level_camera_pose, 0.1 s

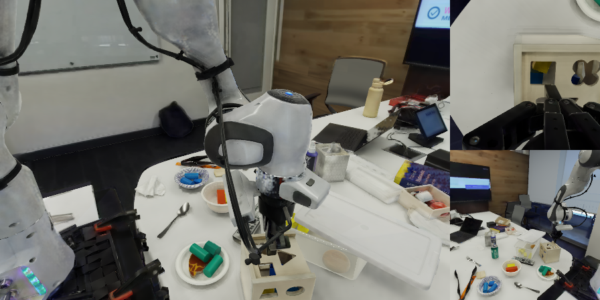R 101 461 426, 0 100 0, -11 -1 99, 0. Camera 651, 0 45 89, 100 0 0
R525615357500600500489499599000

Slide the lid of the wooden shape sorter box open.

R525621356500600500489500599000
